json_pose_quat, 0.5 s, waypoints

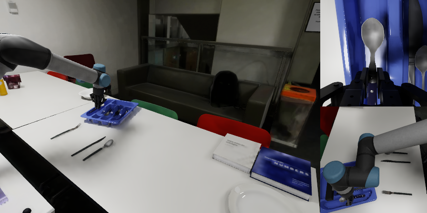R 738 196 66, -5 18 -98, 23 -96 -18, 11. Camera 10 -835 616, 75 51 -41, 57 -82 3
{"arm": {"position": [0.738, 0.196, 0.066], "rotation": [0.090, -0.989, -0.116, 0.016], "gripper": 0.011}}

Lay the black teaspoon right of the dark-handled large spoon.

{"arm": {"position": [0.704, 0.140, 0.162], "rotation": [0.090, -0.989, -0.117, 0.012], "gripper": 0.000}}
